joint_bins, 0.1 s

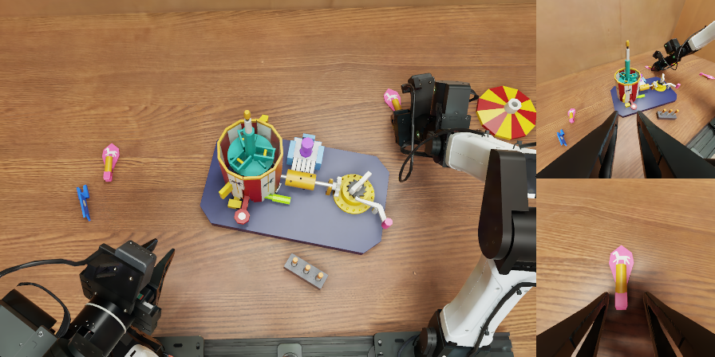R joints -5 115 59 5 -10 -12, 468 -263 14, 61 11 -78, 19 -98 0, 46. L joints 51 27 53 -95 65 70, 140 180 280, 80 -45 -41, -50 -87 -2, 25. Camera 30 36 886, 33 -1 -94, -2 -100 0

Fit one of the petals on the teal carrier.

128 128 128 128 128 128 129 128 128 128 128 128 128 70
